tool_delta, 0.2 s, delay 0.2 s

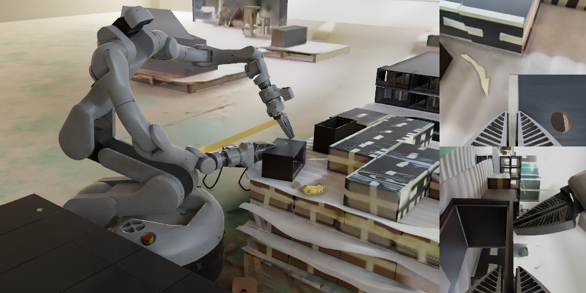R 227 755 2050, 87 -1 49, -1 -100 0, 14. L 315 733 2154, 46 87 -19, -39 1 -92, 9. Camera 861, 0 34 94, 100 0 0

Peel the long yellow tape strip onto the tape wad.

R498498500501500500486 L506496489500500500491
